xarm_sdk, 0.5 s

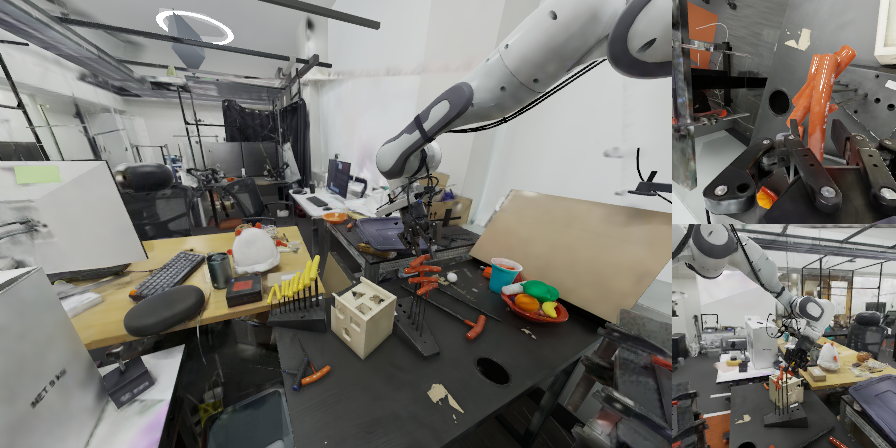R 566 -28 259, -55 15 -82, 83 3 -55, 35. Camera 324 529 564, 71 -61 -35, -65 -76 1
arm.set_servo_cartesian([566.4, -28.2, 258.9, -146.3, -8.0, 86.6])
arm.set_gripper_position(344)

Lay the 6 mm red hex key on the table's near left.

arm.set_servo_cartesian([567.4, -29.8, 257.1, -146.2, -7.9, 87.0])
arm.set_gripper_position(4)
